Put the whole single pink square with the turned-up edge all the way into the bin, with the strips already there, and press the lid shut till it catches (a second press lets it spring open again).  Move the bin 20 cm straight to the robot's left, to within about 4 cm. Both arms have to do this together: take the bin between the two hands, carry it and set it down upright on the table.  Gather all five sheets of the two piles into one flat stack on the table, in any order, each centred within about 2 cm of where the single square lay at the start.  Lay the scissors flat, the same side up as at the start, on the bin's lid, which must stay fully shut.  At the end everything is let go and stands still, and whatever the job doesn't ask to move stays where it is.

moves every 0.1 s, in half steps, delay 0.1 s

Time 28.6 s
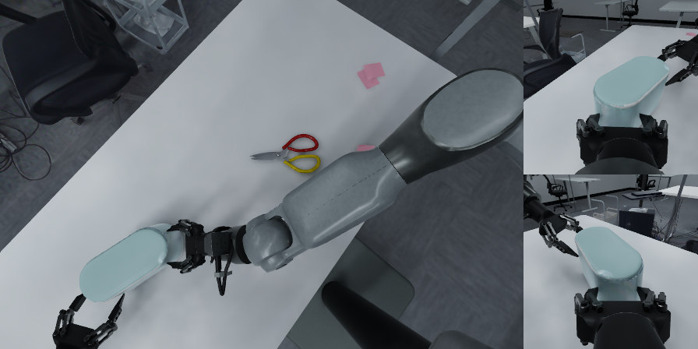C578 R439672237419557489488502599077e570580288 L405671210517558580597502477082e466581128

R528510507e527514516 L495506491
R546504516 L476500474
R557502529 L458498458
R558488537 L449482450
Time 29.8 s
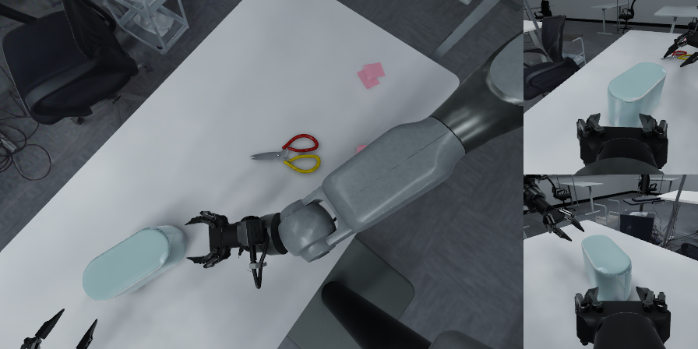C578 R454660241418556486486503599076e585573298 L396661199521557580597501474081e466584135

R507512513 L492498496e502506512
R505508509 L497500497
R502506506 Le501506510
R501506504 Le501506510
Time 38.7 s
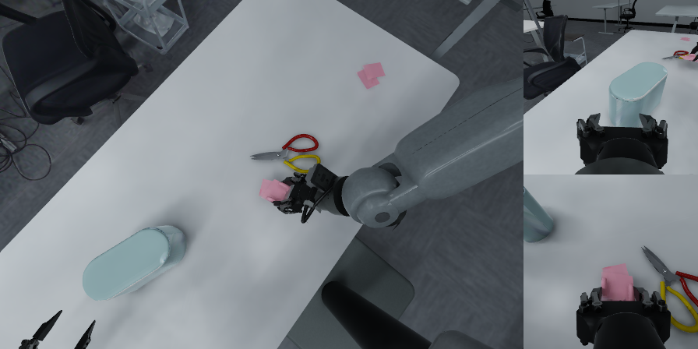C578 R507681267454589504526510596061e605556304 L395660199520557580597501475081e466584135

R498516452512444481500e420450473 Le501506510
R501510478509468488500e451468481 Le501506510
R501504496504488494500e478486491 Le501506510
Le501506510
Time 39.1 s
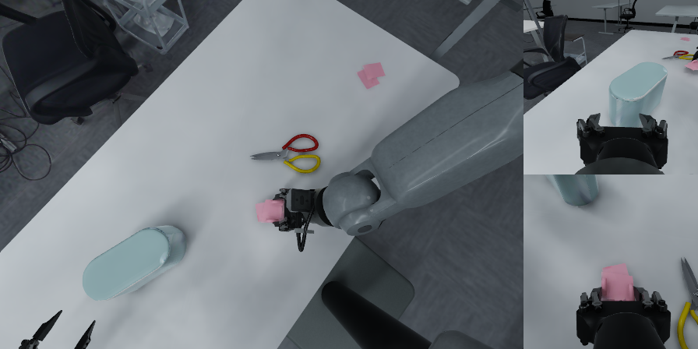C578 R507683260462592497501503600061e593549300 L395660199520557580597501475081e466584135

Le501506510
Le501508510
Le501508510
Le501506510
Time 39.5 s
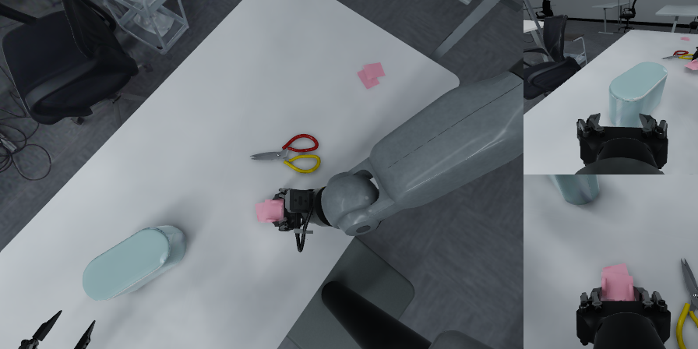C578 R507683261462593498501503600061e592548300 L395660199520557580597501475081e466584135

Le501506510
Le501506510
Le501508510
Le501508510
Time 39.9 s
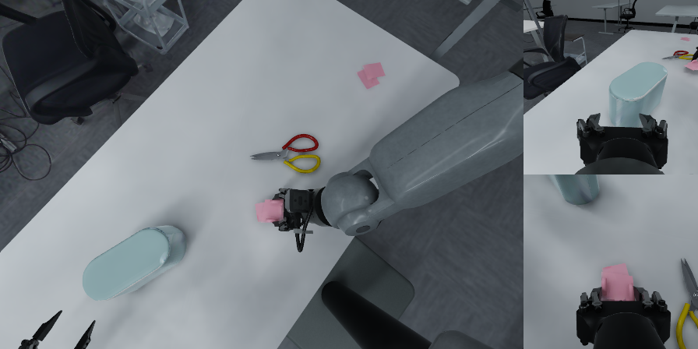C578 R507683261462593498501503600061e592548300 L395660199520557580597501475081e466584135

Le501506510
Le501506510
Le501506510
Le501506510
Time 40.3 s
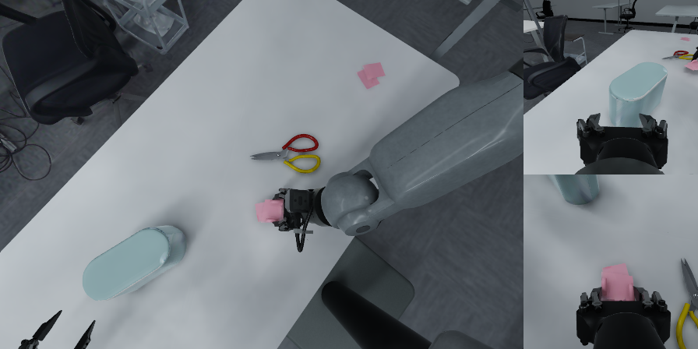C578 R507683261462593498501503600061e592549300 L395660199520557580597501475081e466584135

Le501506510
R500512500 Le501506510
R500520500 Le501506510
R501524497 Le501506510
R501520497 Le501506510
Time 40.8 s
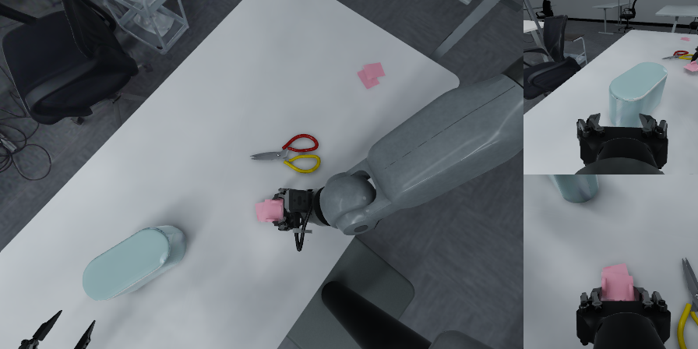C578 R507686261462593498501503600061e591550300 L395660199520557580597501475081e466584135

R501518497 Le501506510
R499516498 Le501506510
R499514498 Le501506510
R500512500 Le501506510
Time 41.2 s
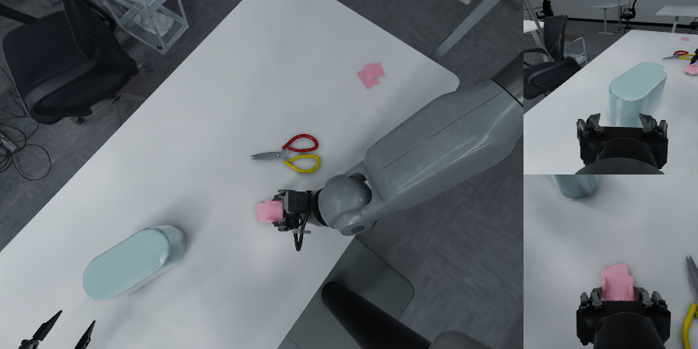C578 R507689261462593498501503600061e590552300 L395660199520557580597501475081e466584135

R502512499 Le501506510
R502508499 Le501506510
R499504498 Le501506510
Le501506510
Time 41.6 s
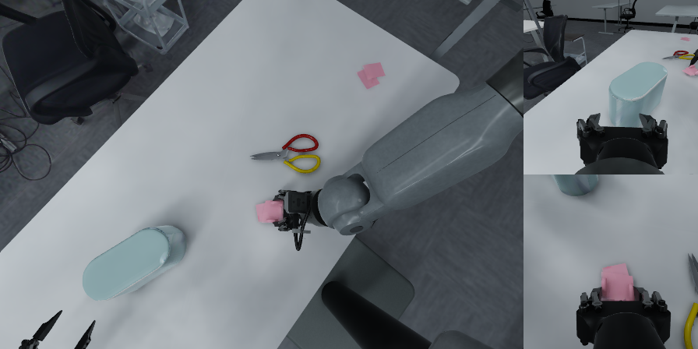C578 R508690261463593498501503600061e590553300 L395660199520557580597501475081e466584135

Le501506510
Le501506510
Le501506510
R499500498500500500514 Le501506510
R500500500500500500510 Le501506510
R500500500500500500507 Le501506510
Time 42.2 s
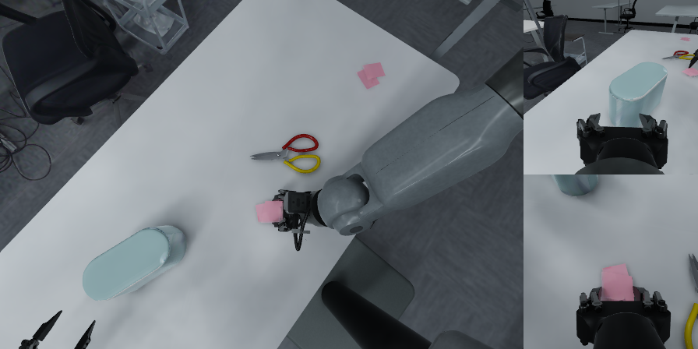C578 R508690261463593498501503600070e589553300 L395660199520557580597501475081e466584135

Le501506510
Le501506510
Le501506510
R500456500 Le501506510
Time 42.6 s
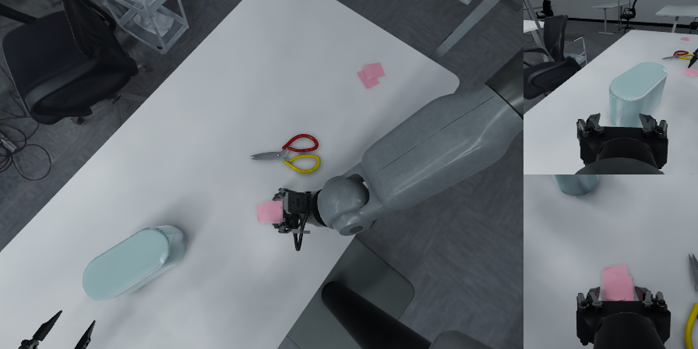C578 R508691261463593498501503600070e590552300 L395660198520557580597501475081e466584135

R500410500 Le501506510
R492426503 Le501508510
R491468505 Le501508510
Le501508510
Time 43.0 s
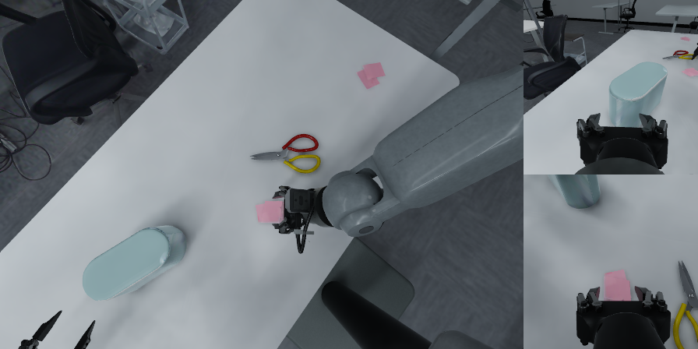C578 R507679260462593497501503600070e593546300 L395660199520557580597501475081e466584135

Le501506510
Le501506510
Le501506510
Le501508510
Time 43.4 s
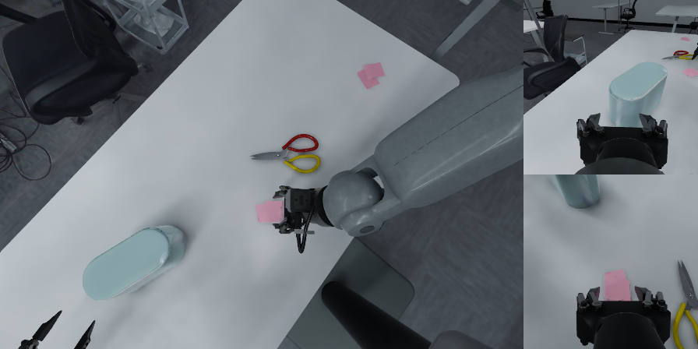C578 R507679260462593497501503600070e594546300 L395660198520557580597501475081e466584135

Le501506510
Le501506510
Le501506510
Le501506510
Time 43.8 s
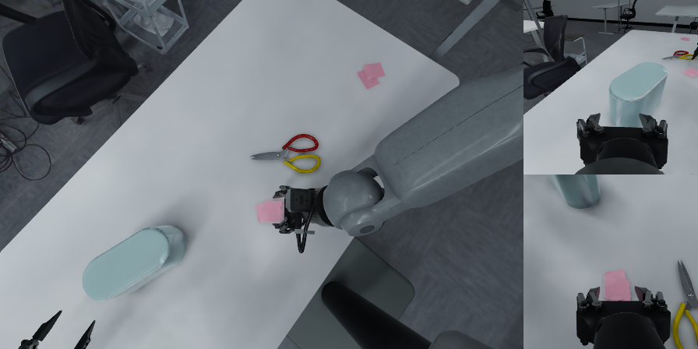C578 R507679260462593497501503600070e594546300 L395660198520557580597501475081e466584135

Le501506510
R498500507499502503500e508504504 Le501506510
R495500529496510506500e529516511 Le501506510
R493500564493522509500e560534521 Le501506510
R499500604491536512500e590550526 Le501506510
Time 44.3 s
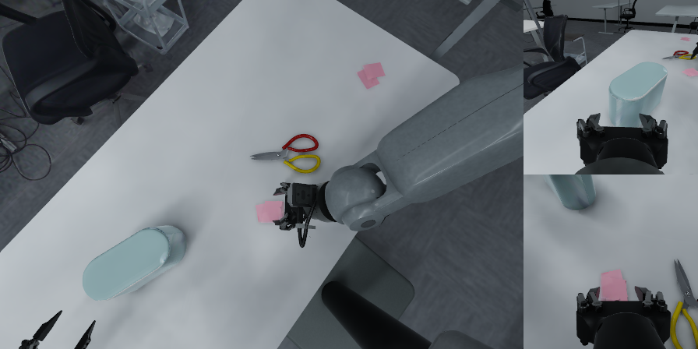C578 R507679266459591498507505600070e601549302 L395660198520557580597501475081e466584135

R517504645489546512500e619558524 Le501506510
R548512685492554513500e641562516 Le501506510
R588518719496562512500e660560503 Le501506510
R635522739499566509500e669552485 Le501506510
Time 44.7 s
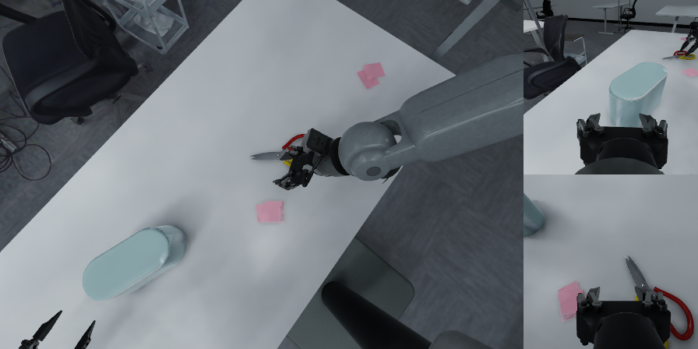C578 R511680294453588507534511593070e621558305 L395660199520557580597501475081e466584135

R682522746502566506500e671540467 Le501506510
R723518737506566500500e664526453 Le501508510
R652510644506542498500e599512467 Le501508510
R660504624506538498500e588504461 Le501508510
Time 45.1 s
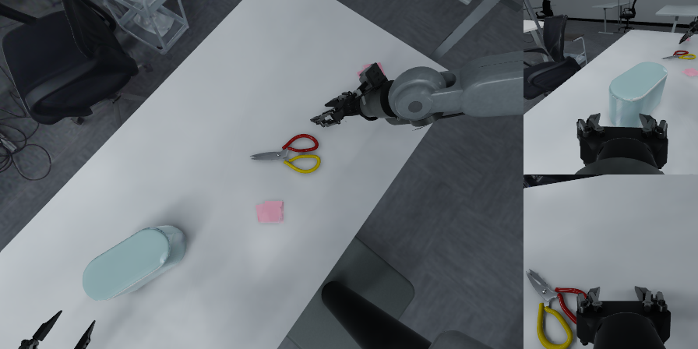C578 R544683339458586528569511572070e651565299 L395660199520557580597501475081e466584135

R691494632508540497500e597498451 Le501506510
R737490648513546493500e605492442 Le501506510
R698488604511536494500e579490449 Le501508510
R620490557507522495500e546492469 Le501508510
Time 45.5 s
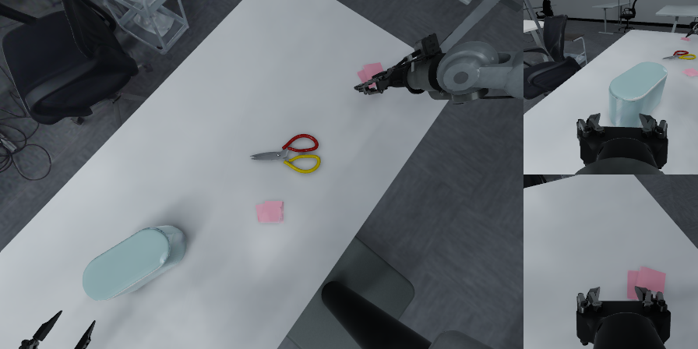C578 R580682364469585542585505552070e667565291 L395660198520557580597501475081e466584135

R551494524502510499500e519496487 Le501506510
R511498507 Le501506510
R499498503 Le501508510
Le501508510
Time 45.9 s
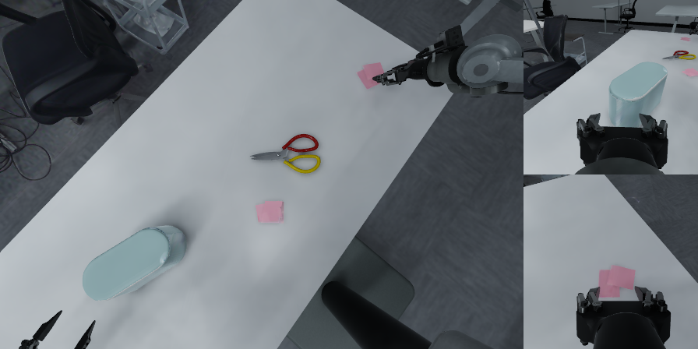C578 R590682369473585546589503546070e672564288 L395660199520557580597501475081e466584135

Le501506510
Le501506510
Le501506510
Le501508510
